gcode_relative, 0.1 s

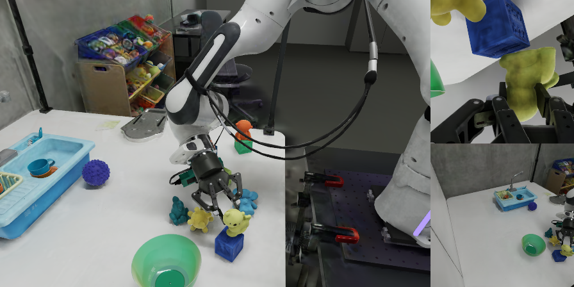R 404 45 111, -55 68 -48, -83 -51 23, 37. Camera 354 549 646, 15 -83 -54, -98 -17 0

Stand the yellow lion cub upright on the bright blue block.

G91 G1 X0.5 Y0.0 Z0.2 A0.0 B0.0 C0.0 S0.0
